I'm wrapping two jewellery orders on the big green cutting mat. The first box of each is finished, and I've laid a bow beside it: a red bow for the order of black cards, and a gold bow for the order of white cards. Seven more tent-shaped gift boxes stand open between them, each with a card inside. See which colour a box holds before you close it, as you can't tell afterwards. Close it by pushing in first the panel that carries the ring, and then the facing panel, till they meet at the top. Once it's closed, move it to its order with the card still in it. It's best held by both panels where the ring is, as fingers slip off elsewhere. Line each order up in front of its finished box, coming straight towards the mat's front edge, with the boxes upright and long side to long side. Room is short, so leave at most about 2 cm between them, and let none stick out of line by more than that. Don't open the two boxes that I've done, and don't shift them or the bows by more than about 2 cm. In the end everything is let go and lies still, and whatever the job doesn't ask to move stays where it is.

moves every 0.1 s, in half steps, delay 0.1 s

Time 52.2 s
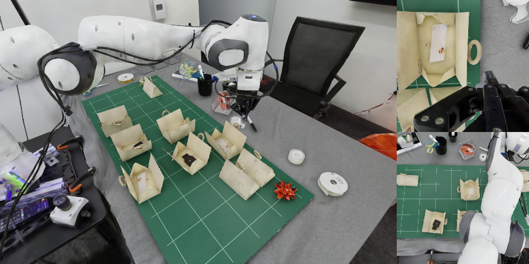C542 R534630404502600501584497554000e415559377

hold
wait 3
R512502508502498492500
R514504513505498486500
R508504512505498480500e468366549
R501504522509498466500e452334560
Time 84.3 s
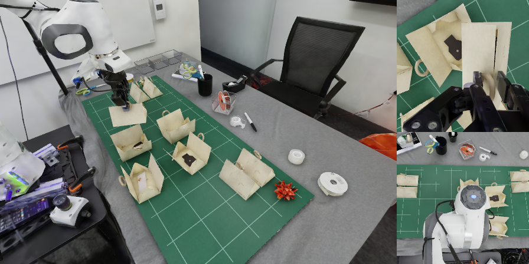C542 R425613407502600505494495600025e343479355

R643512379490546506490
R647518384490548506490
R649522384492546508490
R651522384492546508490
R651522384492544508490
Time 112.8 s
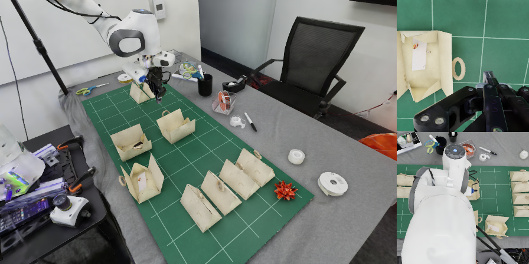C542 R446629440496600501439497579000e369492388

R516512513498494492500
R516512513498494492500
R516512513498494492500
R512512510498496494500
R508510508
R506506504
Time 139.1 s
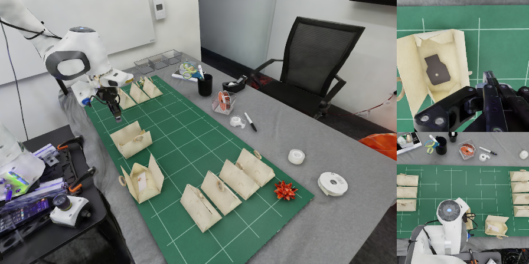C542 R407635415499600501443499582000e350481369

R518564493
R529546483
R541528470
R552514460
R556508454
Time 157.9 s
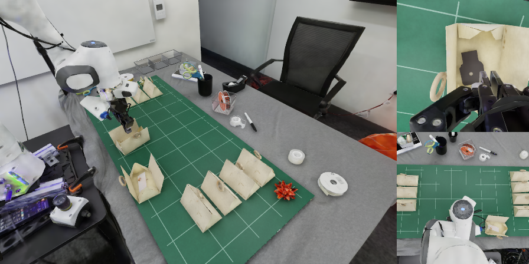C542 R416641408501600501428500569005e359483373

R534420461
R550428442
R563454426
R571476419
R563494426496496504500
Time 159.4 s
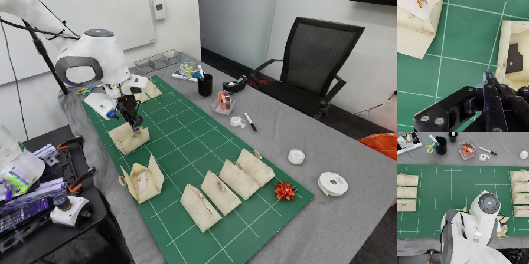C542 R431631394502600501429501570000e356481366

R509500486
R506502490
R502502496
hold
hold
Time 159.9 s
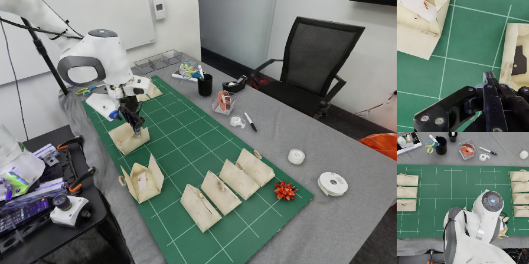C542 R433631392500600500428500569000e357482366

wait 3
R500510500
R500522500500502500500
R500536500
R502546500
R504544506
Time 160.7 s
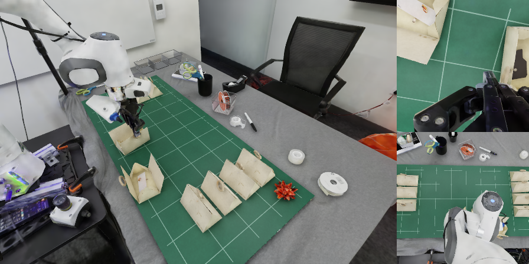C542 R432633391498600499428499569000e358482367

R502538512
R495526522
R489516530502500494500
R485508535504502494500
R478506539504504494500
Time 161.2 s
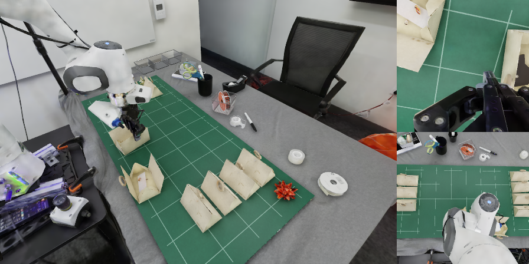C542 R430638392498600499427499569000e362484370

R472506539504504494500
R469506537502506494500
R467506537502506494500
R467506535502506494500
R467506535502506494500
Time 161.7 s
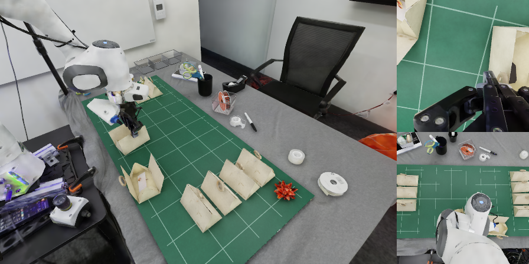C542 R426640398497600499427499568000e362484372

R467506533502506494500
R469506531502506494500
R471504529502506494500
R477502523502506494500
R483502517502506492500
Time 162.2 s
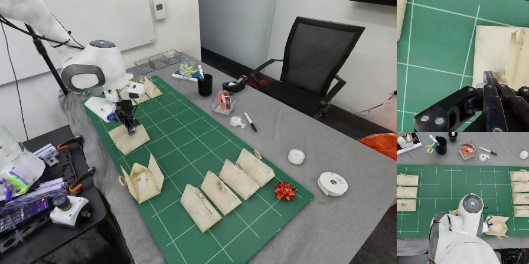C542 R421641403497600499427498568000e361484373

R490492512502506492500
R494484508502506494500
R494466506502504494500
R492448506502504494500
R484434509502504494500
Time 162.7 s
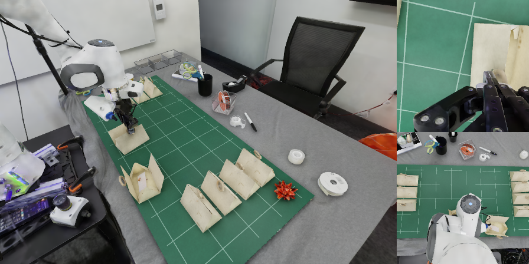C542 R421640404498600499427499568000e360484373

R473426513502504496500
R449436530
R426450549
R410470563
R403486566
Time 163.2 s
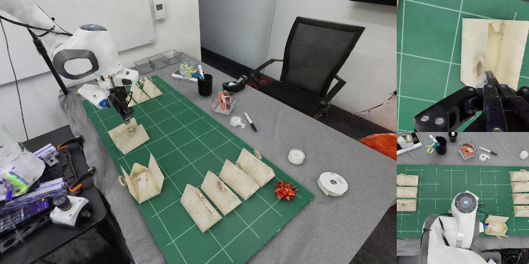C542 R417631410499600501427499569000e351481367

R416496555
R432502543498506496500
R453502528500506496500
R465502521500506496500
R477500513502504496500
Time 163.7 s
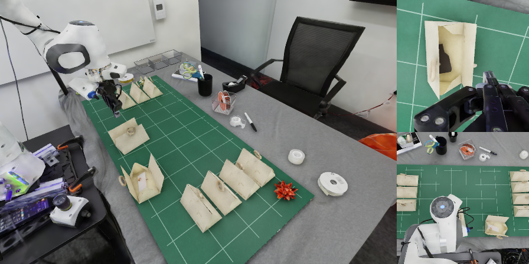C542 R404631420498600500427499568000e347480368

R482500509502504496500
R486500505502504496500
R488500506502506496500
R488500504502506494500
R490500504502506494500
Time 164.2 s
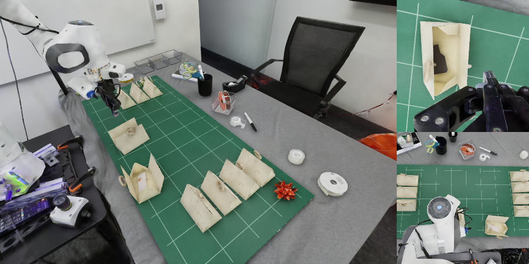C542 R403631421498600499427499568000e347480368

R490500504502504494500
R492498504502504494500
R492498504
R494496502
R498496500
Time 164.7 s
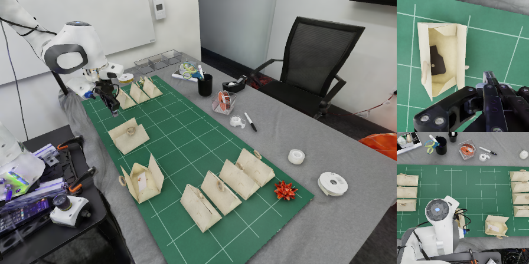C542 R402631421499600500428500570000e346480368

R500496498
hold
hold
hold
hold
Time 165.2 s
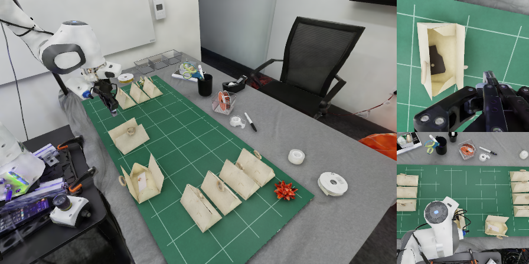C542 R401630421501600501428500570000e346480367

hold
R502516500
R504532500
R506550498
R506566496
R510570494
R514566493
R523552485
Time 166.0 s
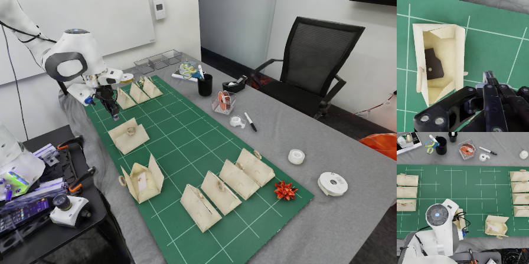C542 R401637421501600501428500570000e350481372

R533538479
R541526476
R547520474
R547518472
R547518472
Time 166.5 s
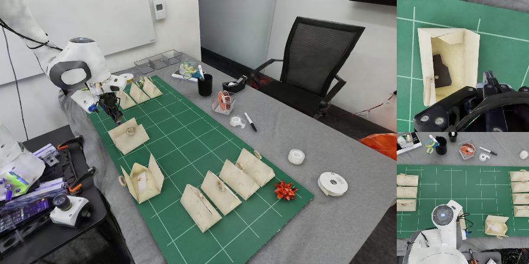C542 R404642417501600501429500571000e356483375

R545520470
R545520470
R545520470
R543520472
R535512481
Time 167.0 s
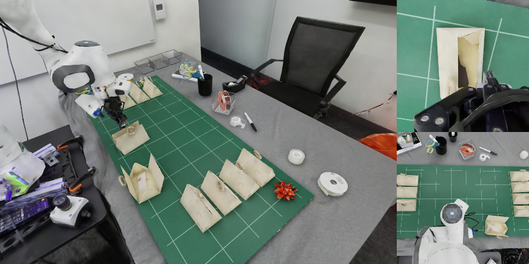C542 R410643412501600500429501571000e358484375

R524504489
R516482497
R512464498
R510440496
R506422494
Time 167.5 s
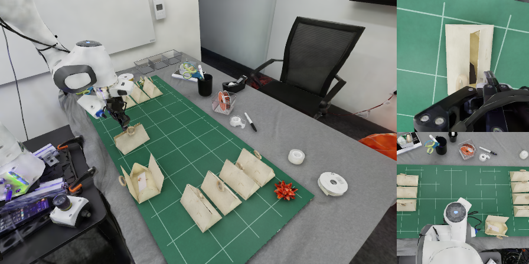C542 R413642411502600501429501571000e358483374

R510426490498498504540
R515436487498498504540
R519458481498498504540
R525478475498498506540
R525500475498496506540
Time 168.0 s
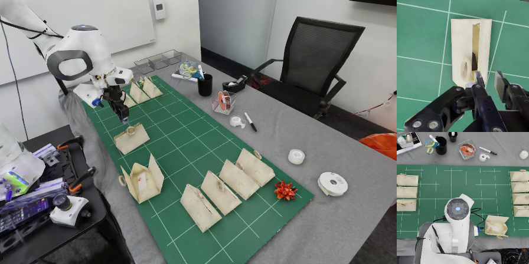C542 R415631411502600501430501571027e350480367

R527518477498496506540
R521538483498496506540
R516556489498496506538
R516566495498496504529
R516570499498496504520
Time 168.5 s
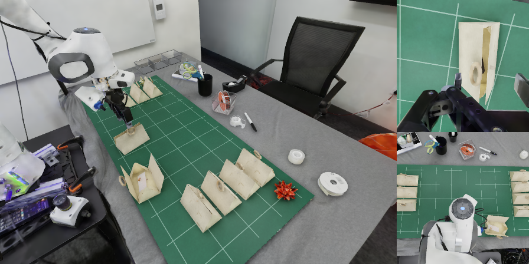C542 R416634408502600501429501571073e352481368

R516562501500498504511
R518552503
R516540503
R516530505
R514520505
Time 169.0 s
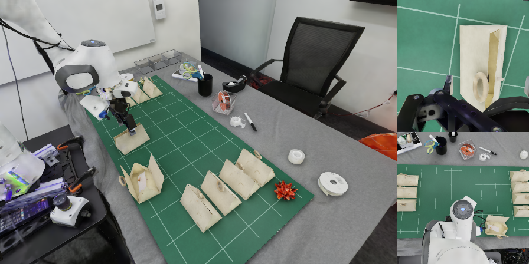C542 R417642407501600500430501571088e359484373

R512516506
R512512506
R512510504
R512510504
R510512504
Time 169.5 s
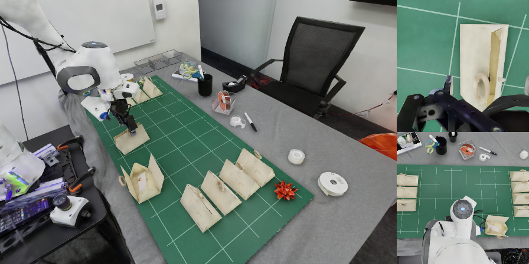C542 R417643407501600500430501571088e361484374

R510510502
R508510502
R504506500
hold
hold
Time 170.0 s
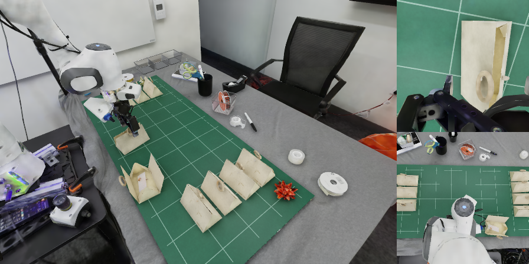C542 R418644408500600500429500570088e363485376

hold
R498496500
R498496500
R498496500
R498496500
R498496500
R498496500
R498496498
R498496500
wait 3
R496500498
R496500498
hold
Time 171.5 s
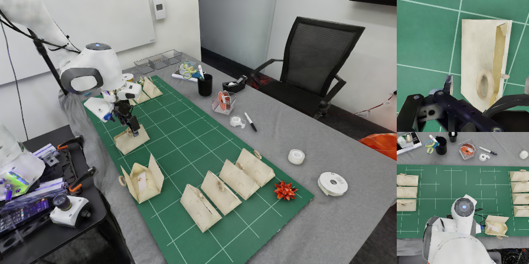C542 R419644408500600501429500570088e363485376

hold
hold
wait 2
R500500500500500500460
R500500500500500500460
R500502500500500500460
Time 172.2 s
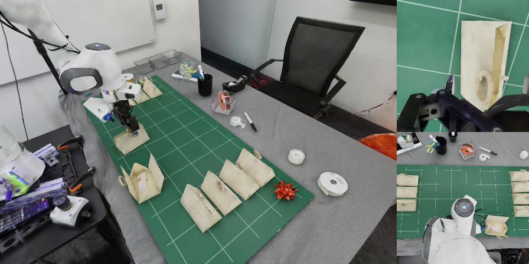C542 R418644408500600501429500570080e363485376

R500502500500500500460
R500502500500500500460
R500502500500500500460
R500502500500500500460
R500502500500500500465
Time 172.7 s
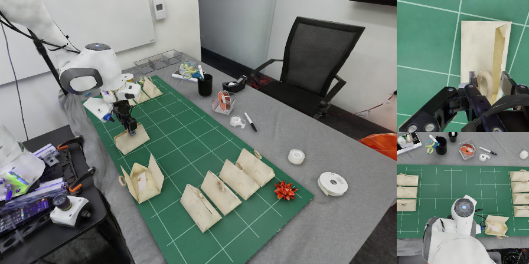C542 R418644408500600501429500570031e362485376

R500502500500500500474
R500502500500500500475
R500502500500500500475
R502492498500500500475
R502482498
R511462484500492500490
R517444469498486500490
R530422441498474502490
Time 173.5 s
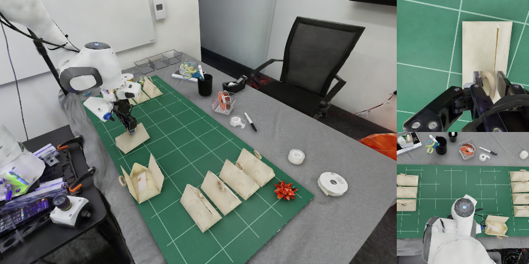C542 R419642408501600501428500569025e361484374

R541406418498464502490
R552390394498454500490
R559380382498446500490
R565386370498442500490
R571398365496440500490
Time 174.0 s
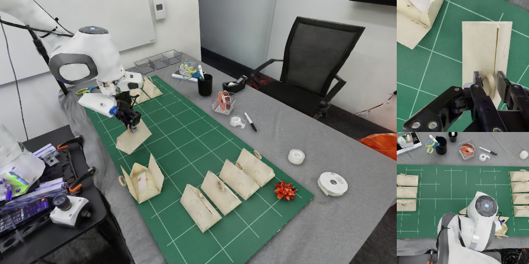C542 R428627393501600502414500551025e351480363

R577420359496438502490
R582440353496438502490
R586462349494438504490
R588476345494438504490
R592492343492438504490
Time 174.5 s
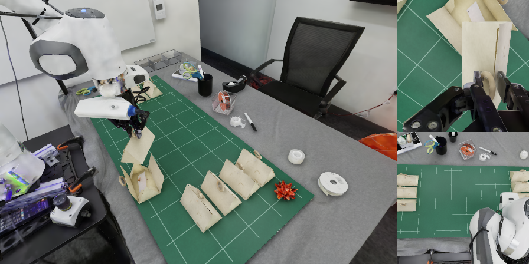C542 R442613367502600503401502516025e346479354

R596504344492438504490
R596522346494440506490
R598536348494440508490
R596564356494440508490
R593586361494440508490
